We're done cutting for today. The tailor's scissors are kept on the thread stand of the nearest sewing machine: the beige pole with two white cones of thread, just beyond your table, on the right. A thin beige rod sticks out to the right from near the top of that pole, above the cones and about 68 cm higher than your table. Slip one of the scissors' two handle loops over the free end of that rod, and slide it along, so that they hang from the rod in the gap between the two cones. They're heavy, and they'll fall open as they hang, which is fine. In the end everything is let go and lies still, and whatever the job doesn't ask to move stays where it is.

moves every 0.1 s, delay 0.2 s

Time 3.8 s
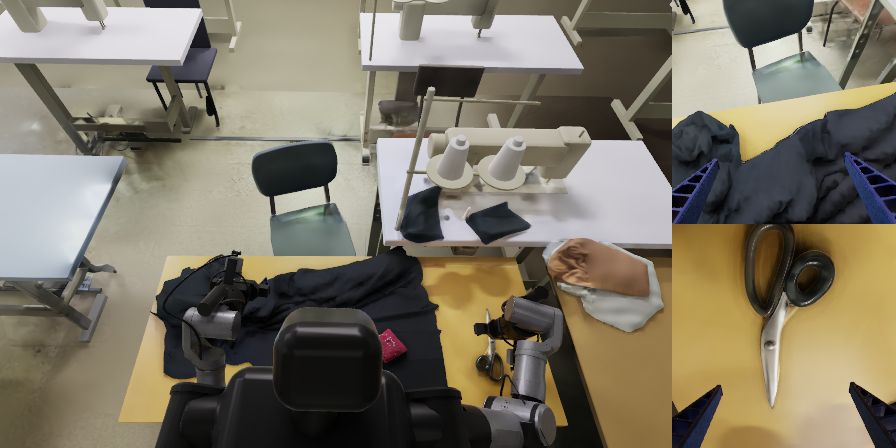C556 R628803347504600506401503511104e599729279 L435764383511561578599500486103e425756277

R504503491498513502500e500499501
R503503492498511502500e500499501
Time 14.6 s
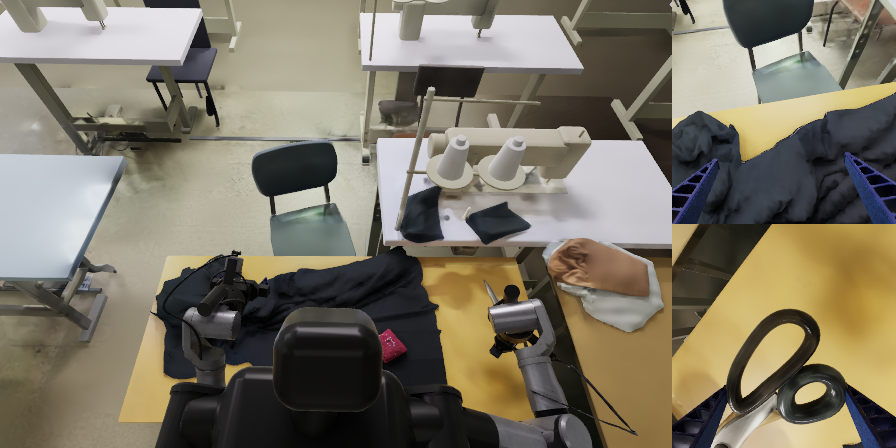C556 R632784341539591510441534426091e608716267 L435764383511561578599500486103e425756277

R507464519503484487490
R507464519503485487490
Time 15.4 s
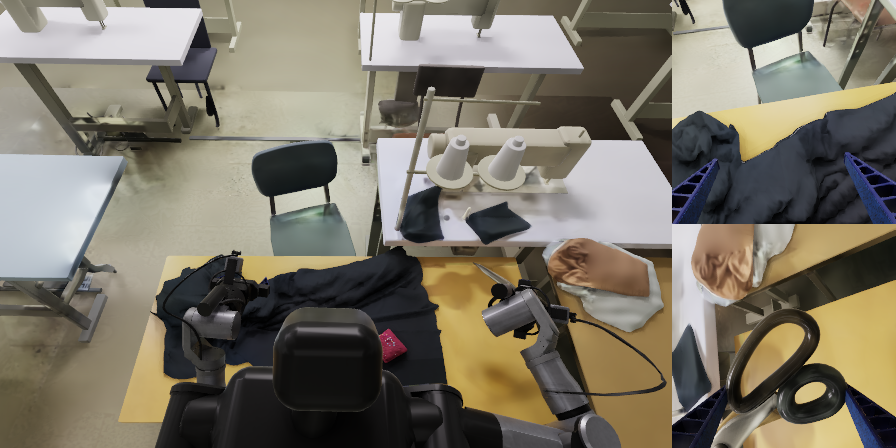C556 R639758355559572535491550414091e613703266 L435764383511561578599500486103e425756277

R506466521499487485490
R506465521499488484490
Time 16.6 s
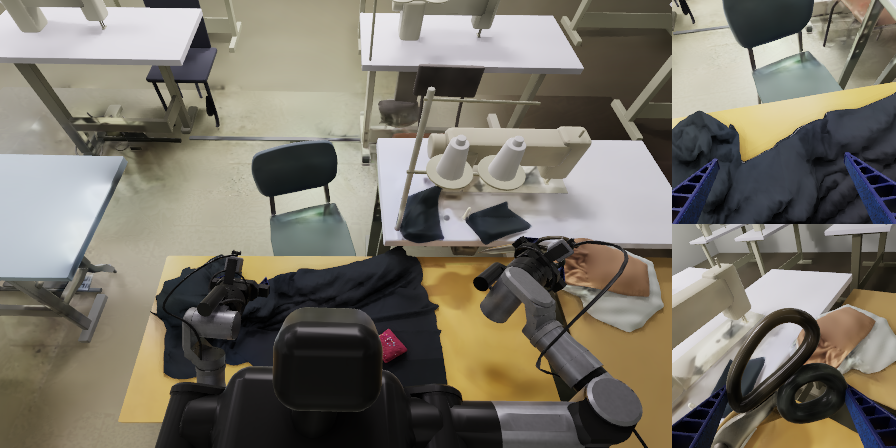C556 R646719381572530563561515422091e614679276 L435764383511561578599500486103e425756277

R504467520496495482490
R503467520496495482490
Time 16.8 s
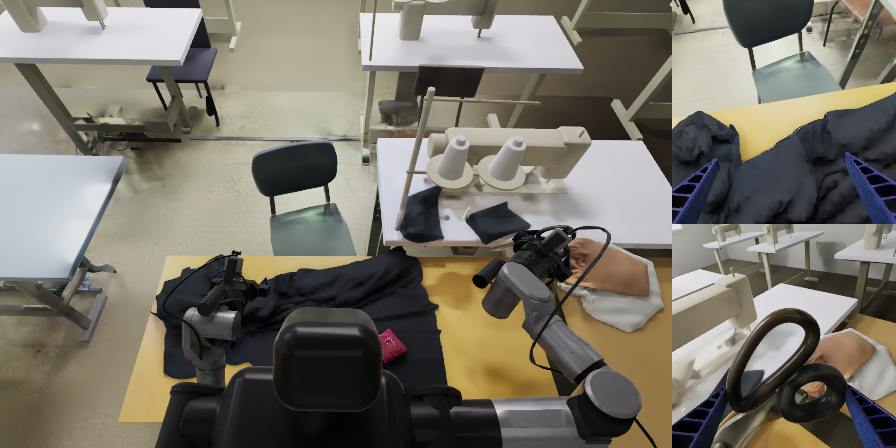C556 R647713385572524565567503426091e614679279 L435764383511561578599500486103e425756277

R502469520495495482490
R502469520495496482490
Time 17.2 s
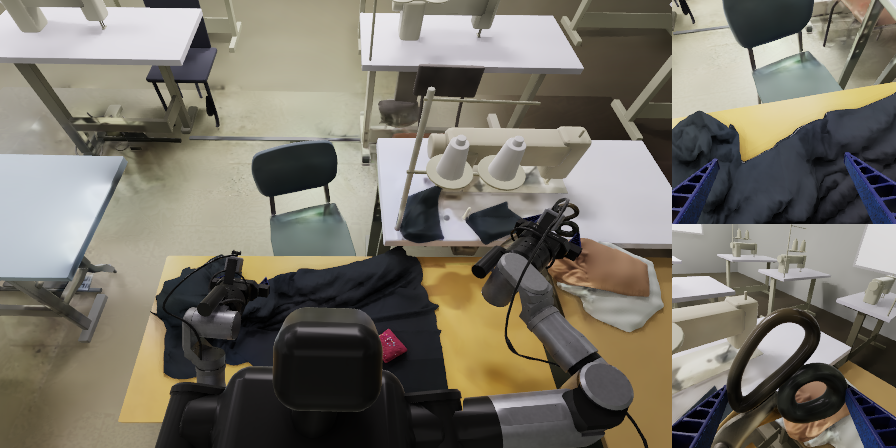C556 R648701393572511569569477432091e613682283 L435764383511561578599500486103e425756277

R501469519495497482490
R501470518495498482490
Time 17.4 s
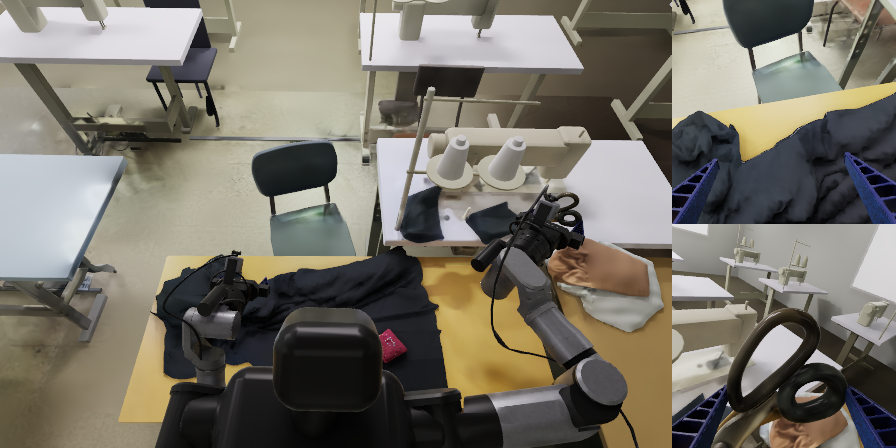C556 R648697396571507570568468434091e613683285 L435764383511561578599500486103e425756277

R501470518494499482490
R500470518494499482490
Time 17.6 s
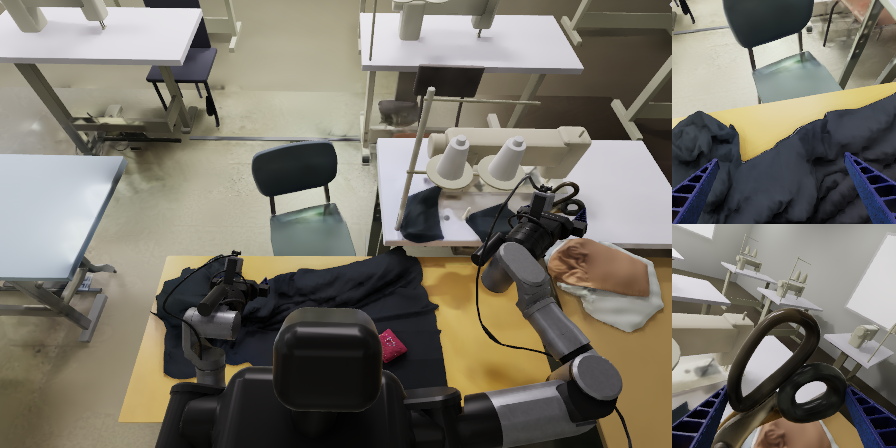C556 R649692400570502571564456438091e612685288 L435764383511561578599500486103e425756277

R500471518494499482490
R500472517493500482490
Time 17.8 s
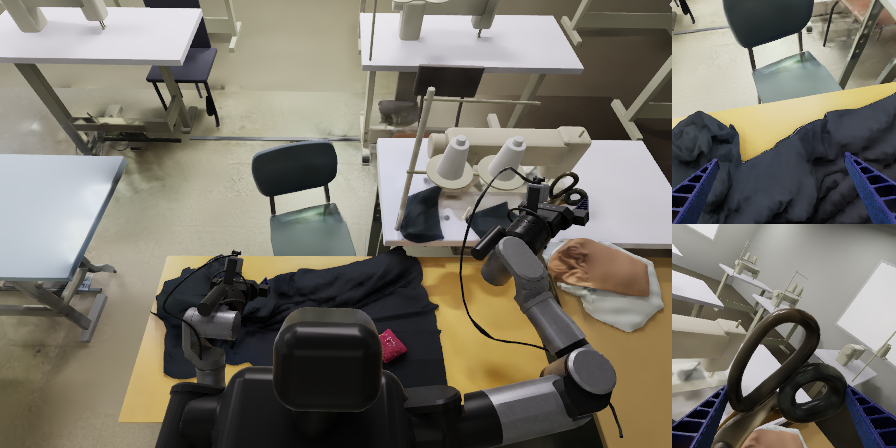C556 R649686404569497572558444441091e611686291 L435764383511561578599500486103e425756277

R499472517493501483490
R499472517494501483490
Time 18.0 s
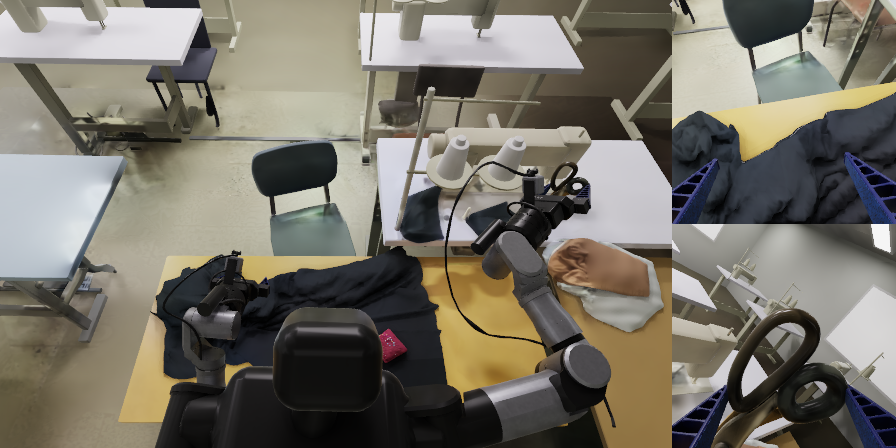C556 R649681407568492573551433446091e610687294 L435764383511561578599500486103e425756277

R499473517494501482490
R499474516493502482490
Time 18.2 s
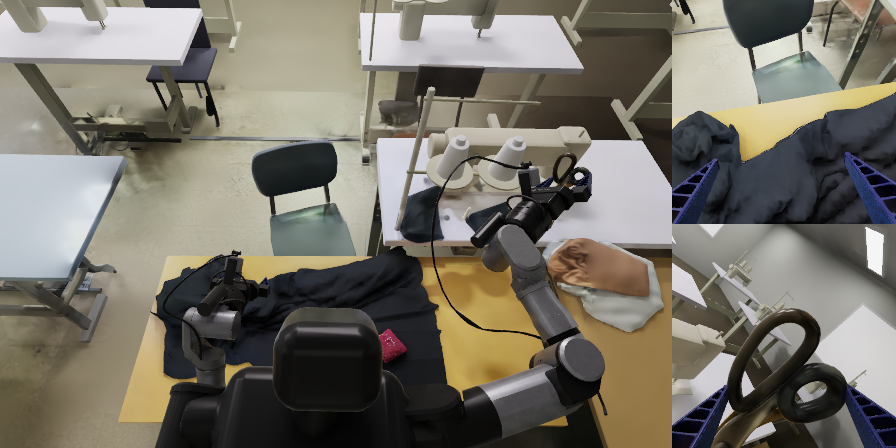C556 R648675412567487573539422451091e609687298 L435764383511561578599500486103e425756277

R498475516492503483490
R498475515492503483490
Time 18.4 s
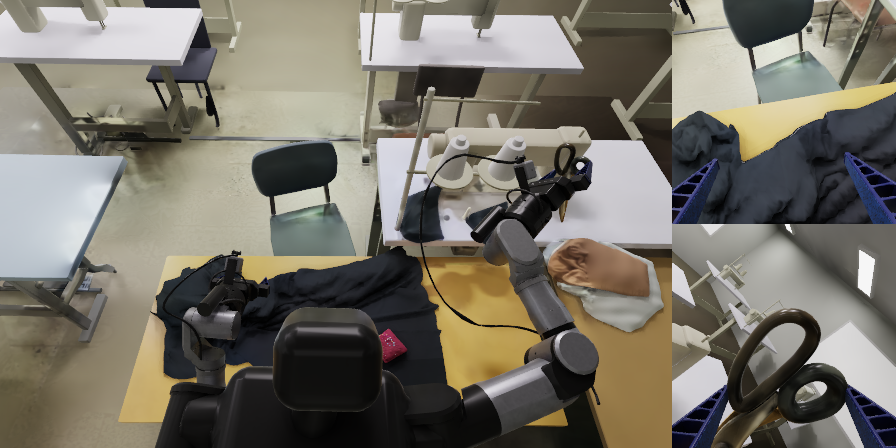C556 R648671416566483573527415456091e607687301 L435764383511561578599500486103e425756277

R498475515493503483490
R499476515493503483490
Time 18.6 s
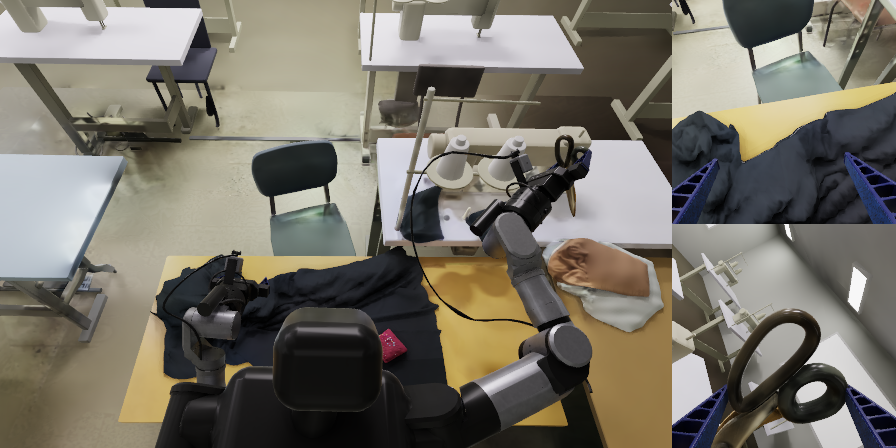C556 R647668418565481573519410460091e606687304 L435764383511561578599500486103e425756277

R498478515492504483490
R498479514491505483490
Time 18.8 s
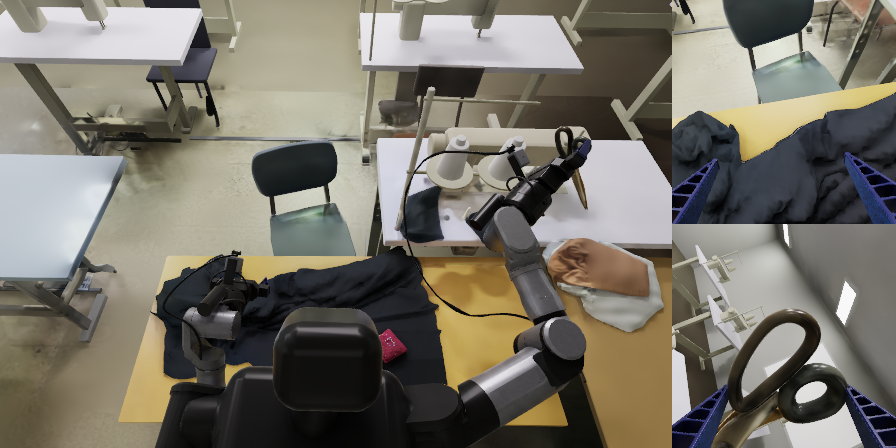C556 R647663422564477574503405468091e603687308 L435764383511561578599500486103e425756277

R497479515491504484490
R498479515492504484490
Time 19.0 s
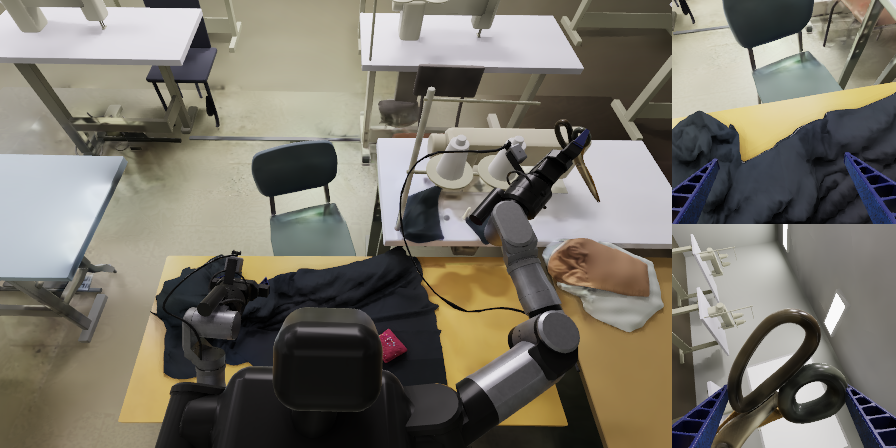C556 R646659426563475573491404475091e601686311 L435764383511561578599500486103e425756277

R498480514491505484490
R498483514491506484490
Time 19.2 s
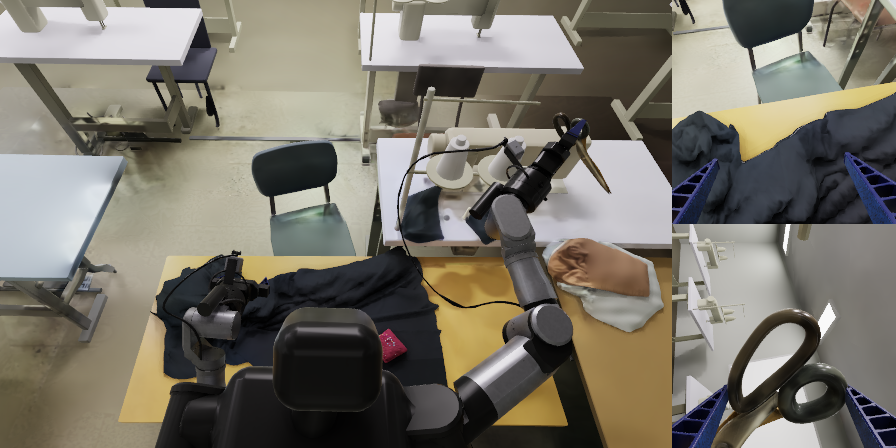C556 R646656428562473574482404481091e599686314 L435764383511561578599500486103e425756277

R498483512492505486490
R498487511493504488490
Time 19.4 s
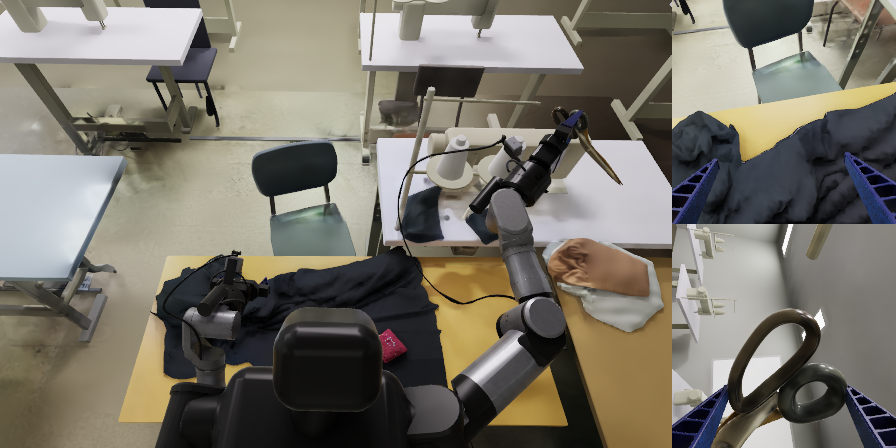C556 R645654432562472573470405489091e596685317 L435764383511561578599500486103e425756277

R500490505497502494490
R500495500
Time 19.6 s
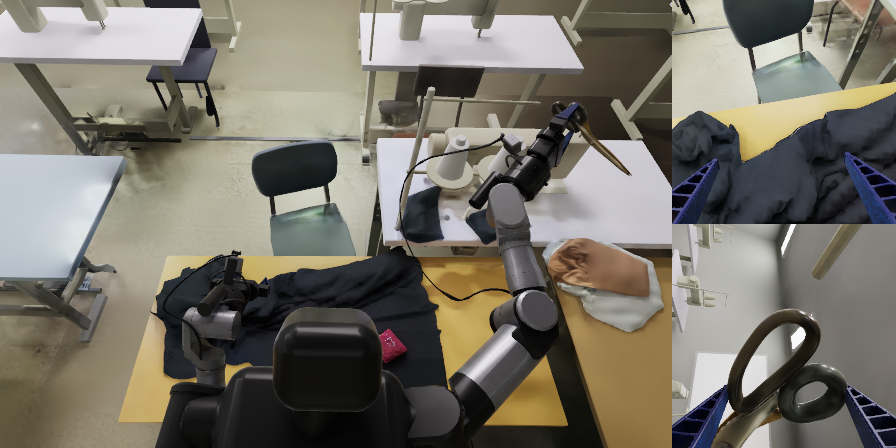C556 R645651434561471573461408496091e593684320 L435764383511561578599500486103e425756277

R501496499
R500496499
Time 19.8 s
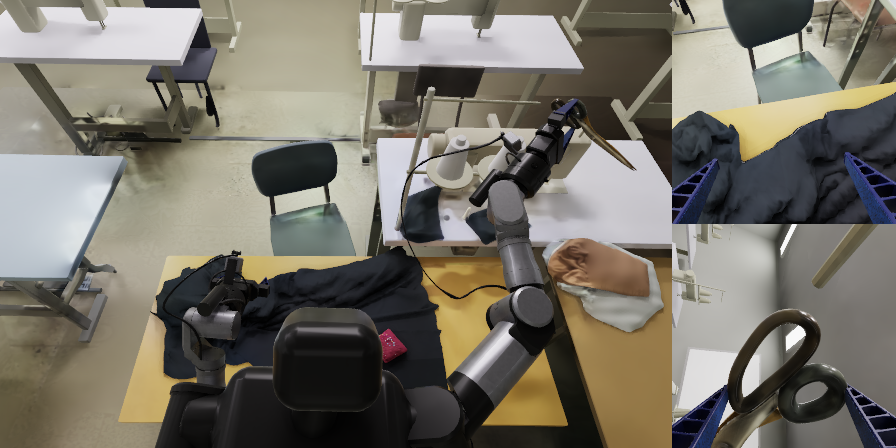C556 R645650435561470573458409498091e592683321 L435764383511561578599500486103e425756277

R500496499
R499496499
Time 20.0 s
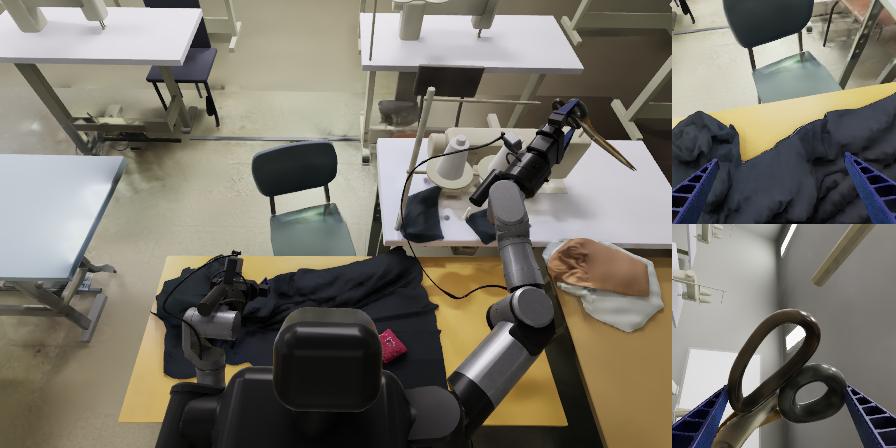C556 R645650435561471573458409498091e592683321 L435764383511561578599500486103e425756277

R499497499
R500498499
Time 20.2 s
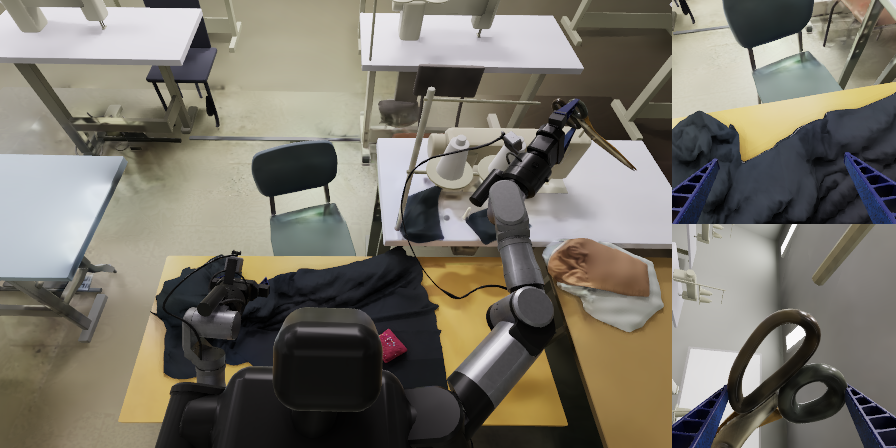C556 R645650435561470573458409498091e592683321 L435764383511561578599500486103e425756277

hold
hold
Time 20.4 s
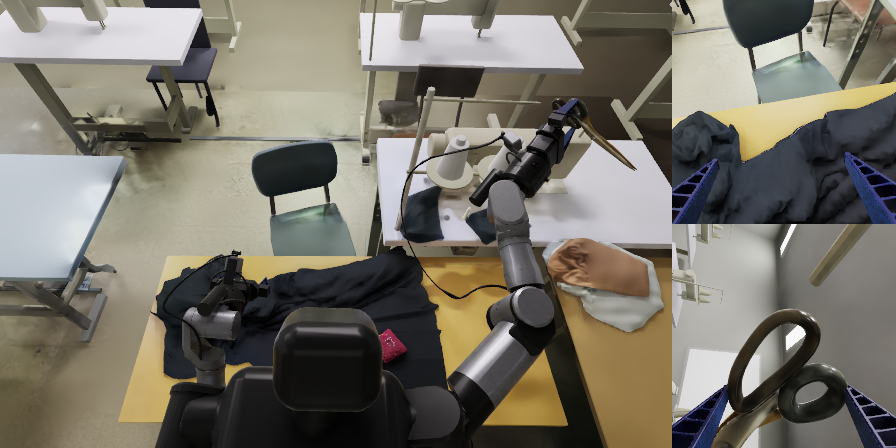C556 R645650435561470573458409498091e592683321 L435764383511561578599500486103e425756277

hold
R499498506497502498490
R498496511494503496490
R489497515492503495490
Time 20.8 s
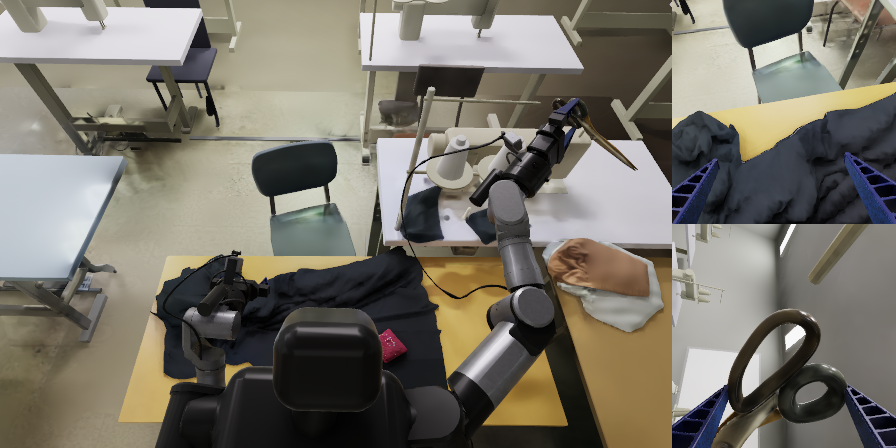C556 R645649436562470573456410500091e591683322 L435764383511561578599500486103e425756277

R483497516491504495490
R477498511495502497490
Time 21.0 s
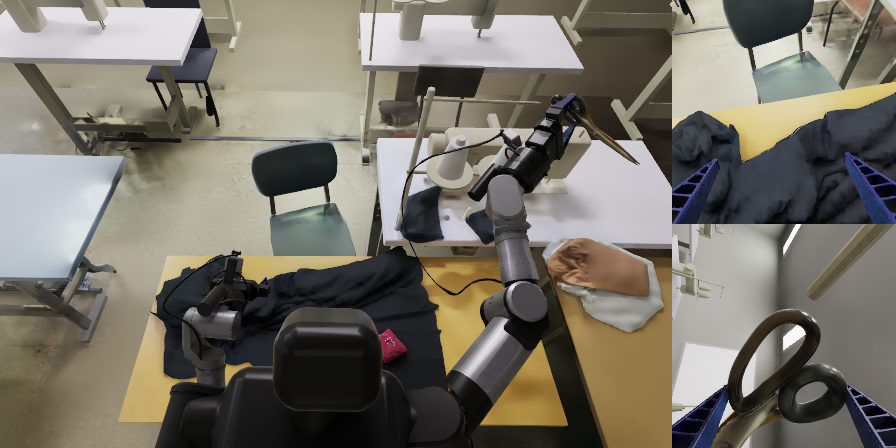C556 R644648438562472573454411505091e588682324 L435764383511561578599500486103e425756277

R477500504
R480503502
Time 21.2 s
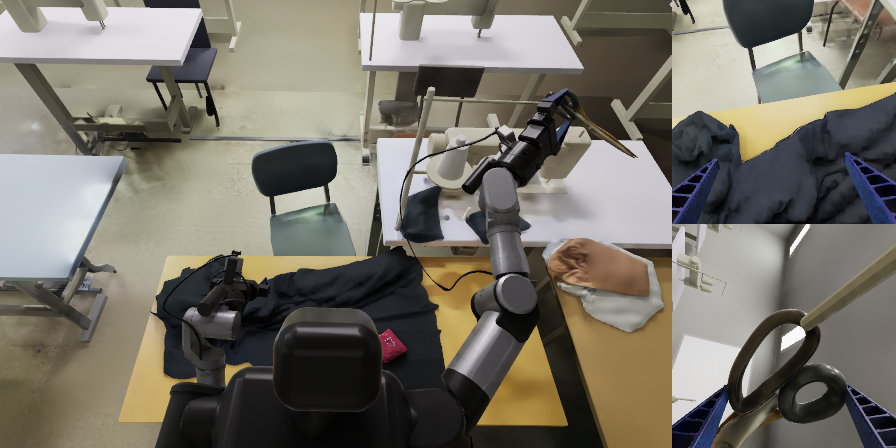C556 R638647441563474573451414511091e584681327 L435764383511561578599500486103e425756277

R479504503
R479503502
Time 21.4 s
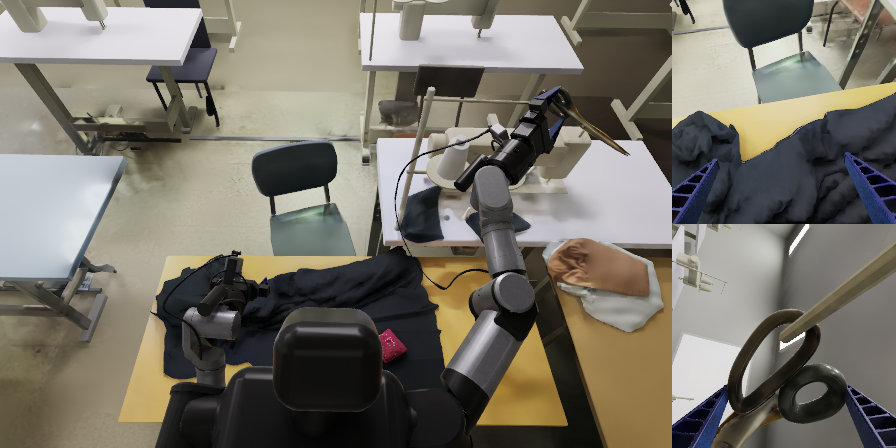C556 R635647441564473572451414512091e583681327 L435764383511561578599500486103e425756277

R478503503
R477505503500498504490
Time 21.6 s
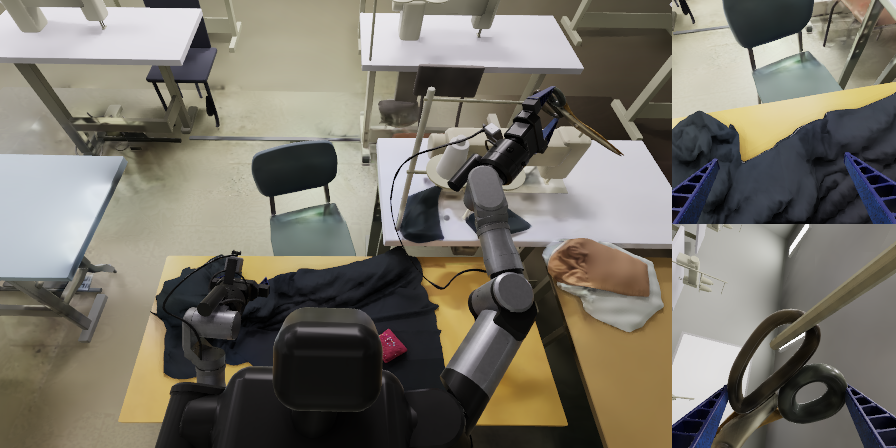C556 R632647441564473572451414512091e583681328 L435764383511561578599500486103e425756277

R474505502502497507490
R476504501505495512490
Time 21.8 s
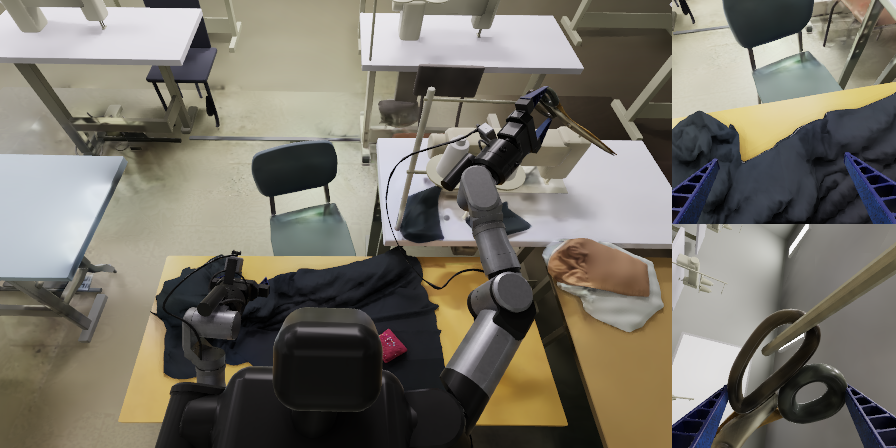C556 R628647442564474573452413512091e583681328 L435764383511561578599500486103e425756277

R479506502506493516490
R485507501507494516490
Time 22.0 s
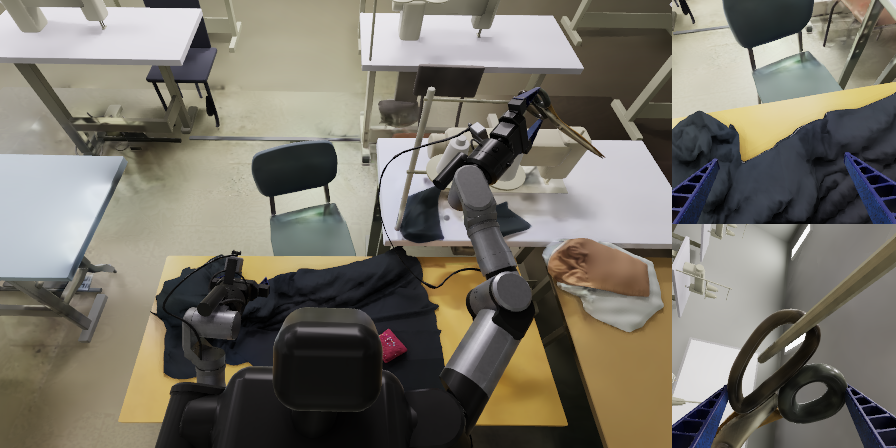C556 R623648442564476573457410508091e582681328 L435764383511561578599500486103e425756277

R490507501508495516490
R492509502508495516490
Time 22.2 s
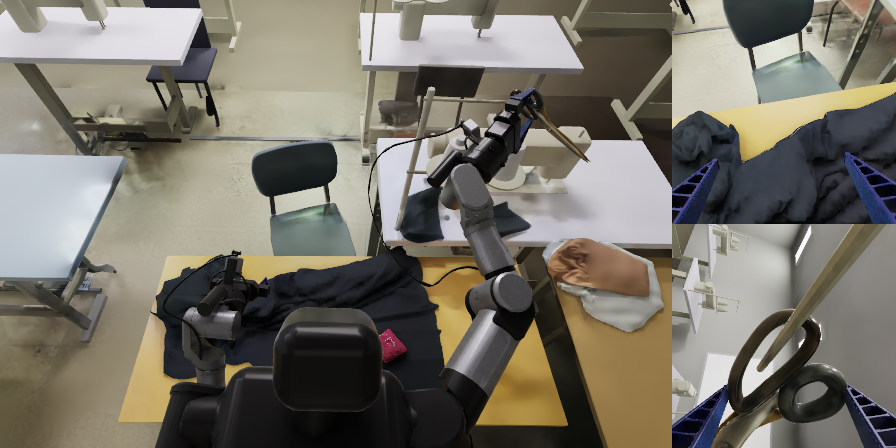C556 R619649442563480575468405502091e582681328 L435764383511561578599500486103e425756277

R492509502509495516490
R494509502509496516490
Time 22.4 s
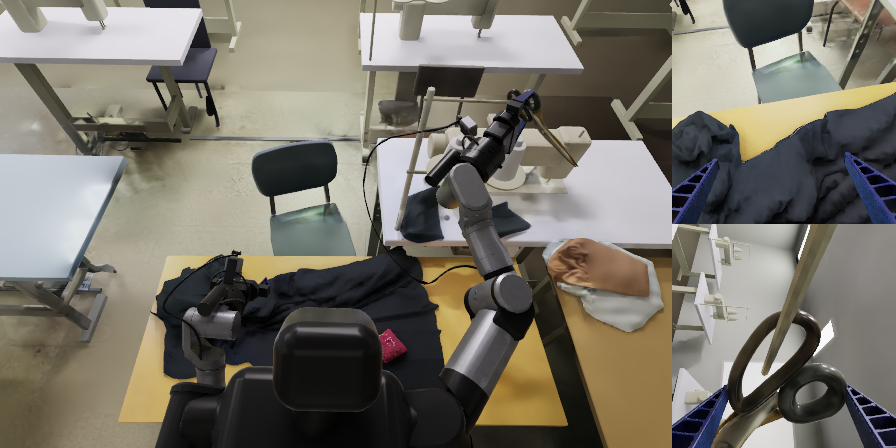C556 R618650442563483576482402492091e582682328 L435764383511561578599500486103e425756277

R494509502509496516490
R495509502510496516490
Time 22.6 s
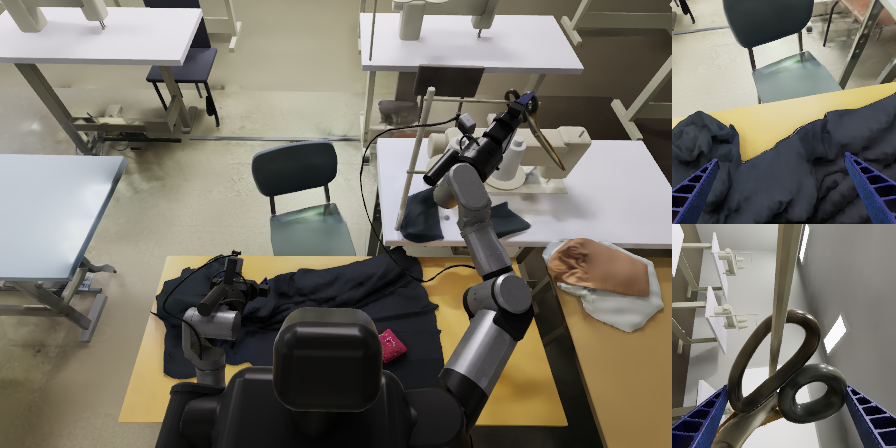C556 R617651442562484576491401486091e582682328 L435764383511561578599500486103e425756277

R495509502510497515490
R495509502510498514490
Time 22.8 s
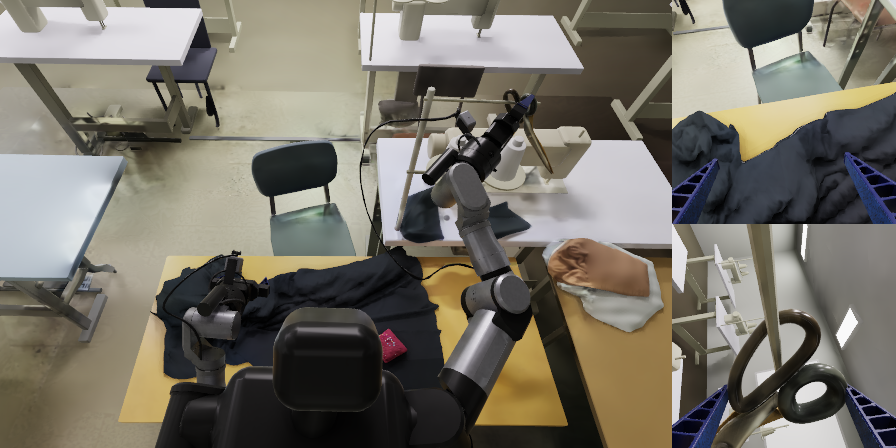C556 R616652442562485577503402479091e581683329 L435764383511561578599500486103e425756277

R496508503511498515490
R498509503511498515490
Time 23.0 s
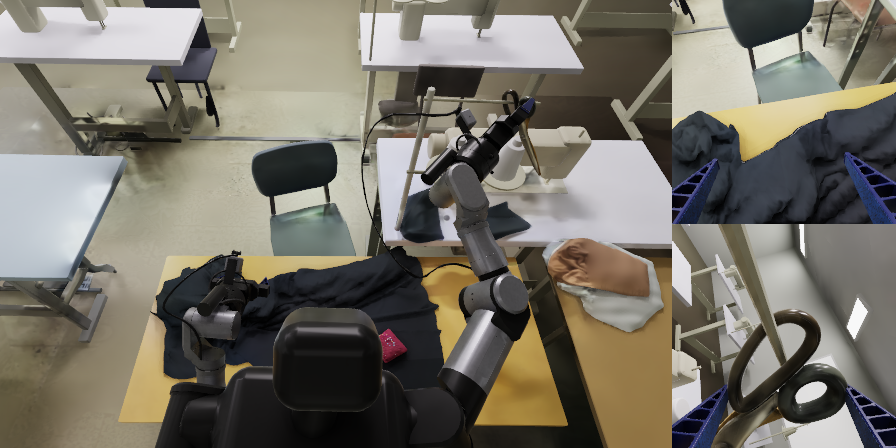C556 R615654442562485577514405471091e581684329 L435764383511561578599500486103e425756277

R498508502511499514490
R497509503511499514490
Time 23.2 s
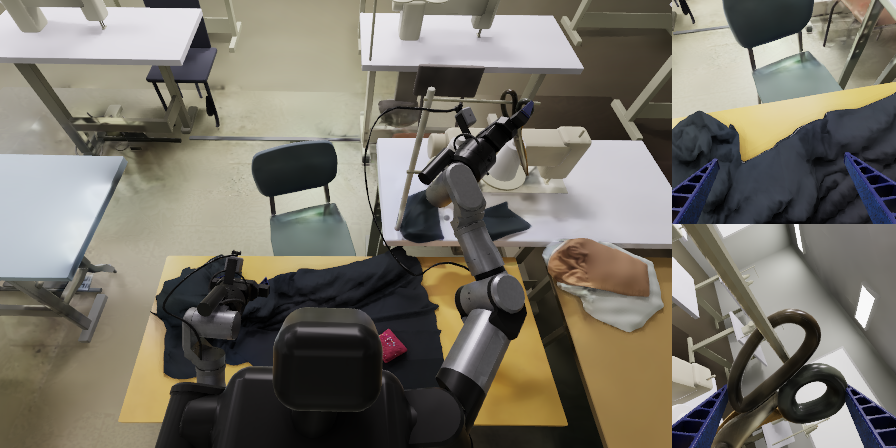C556 R615655443563485576527412461091e579685330 L435764383511561578599500486103e425756277

R496508504511499514490
R497508504512500514490
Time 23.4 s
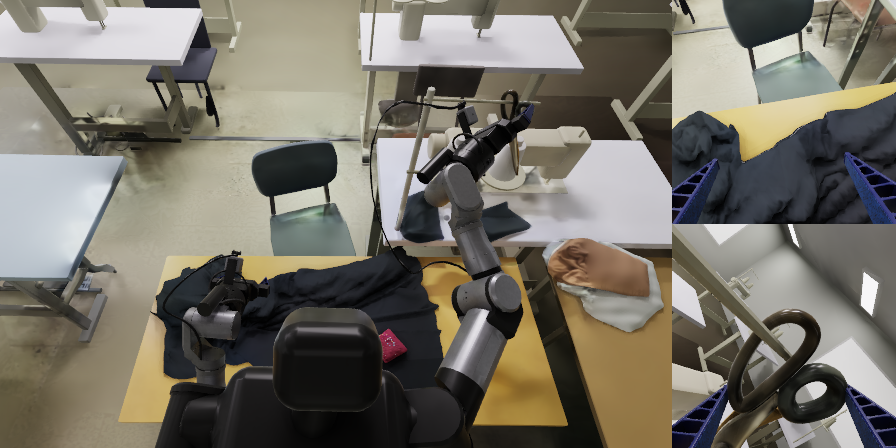C556 R614656443564485575536419453091e577686331 L435764383511561578599500486103e425756277

R496507504512500514490
R495506505512500513490
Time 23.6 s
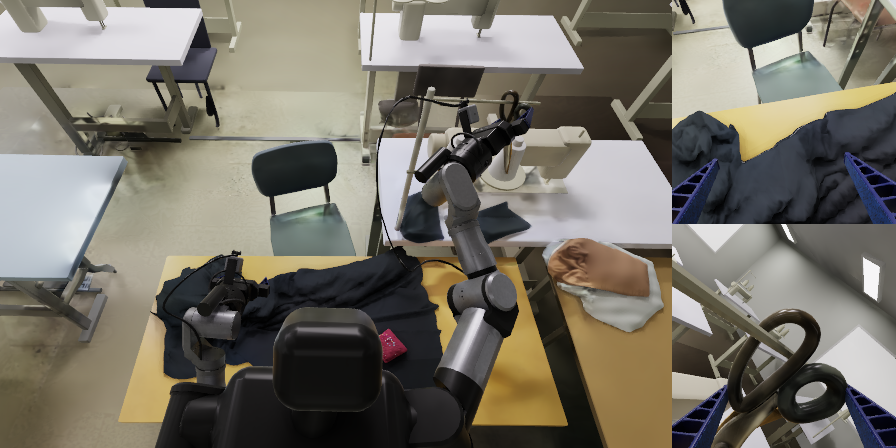C556 R614657443566485574541425448091e576687332 L435764383511561578599500486103e425756277

R494505505513501513490
R494505505513501512490
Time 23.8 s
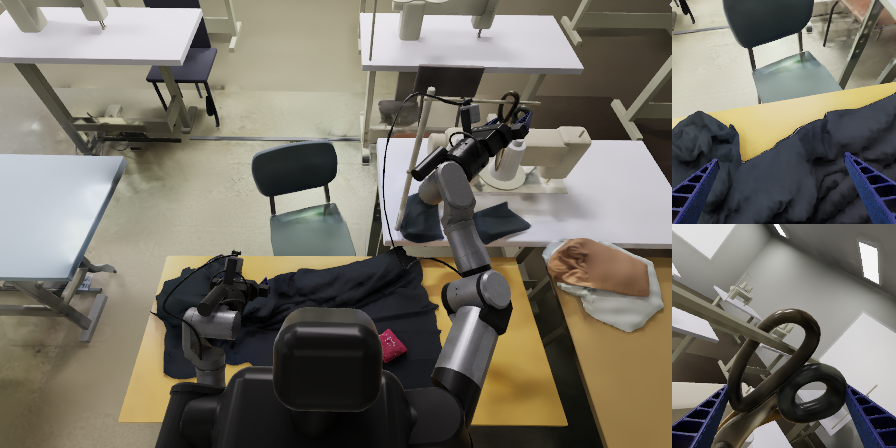C556 R614659444568484571549438439091e572687334 L435764383511561578599500486103e425756277

R494505505513501512490
R496504505512501510490
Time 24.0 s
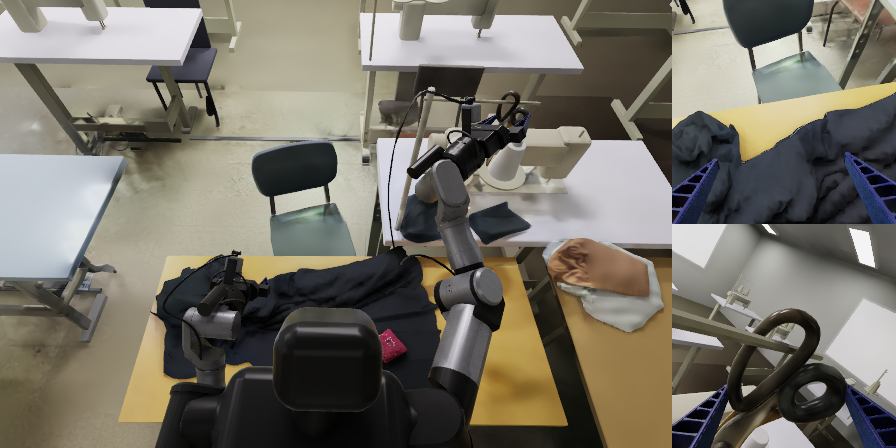C556 R613659444570483569553447434091e569687335 L435764383511561578599500486103e425756277

R496503505510501508490
R497502503505500504490
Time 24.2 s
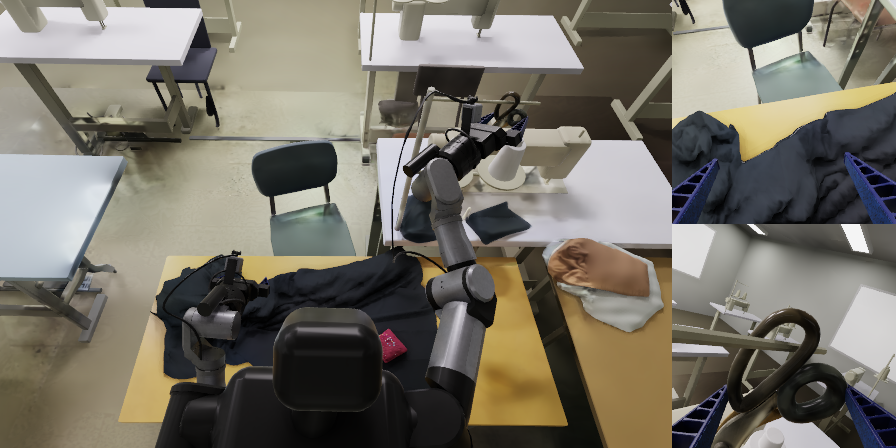C556 R612660445573482566556461427091e564686337 L435764383511561578599500486103e425756277

R497501502
R497501502
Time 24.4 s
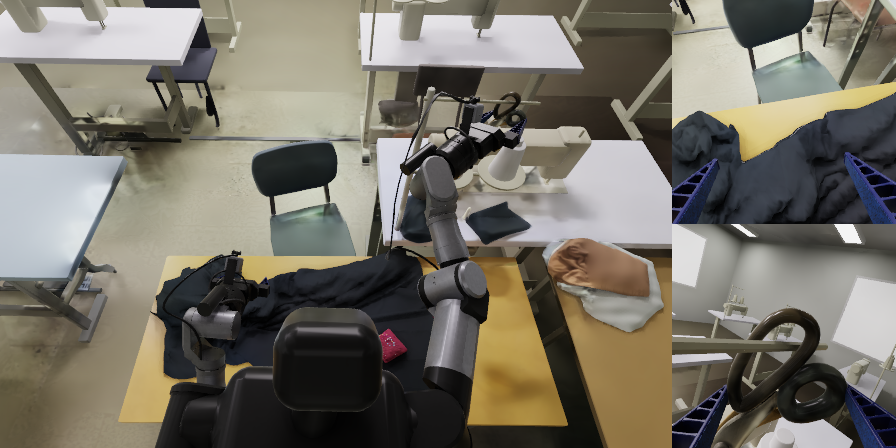C556 R612661445574482565557466425091e561685337 L435764383511561578599500486103e425756277

R498501502
R498501502
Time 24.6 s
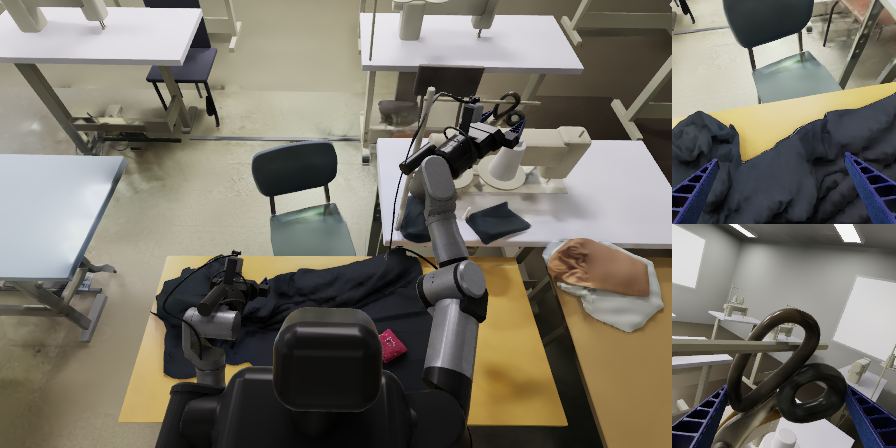C556 R612660445574482565557466425091e561685337 L435764383511561578599500486103e425756277

R497501502
R497501502
R498501502
R498500501
R498500501
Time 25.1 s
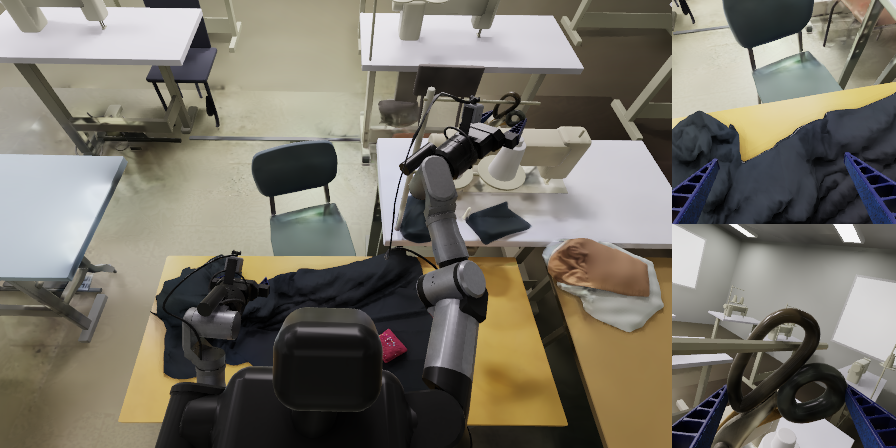C556 R612661445574481565557466425091e561685337 L435764383511561578599500486103e425756277

R498501501
R498500501
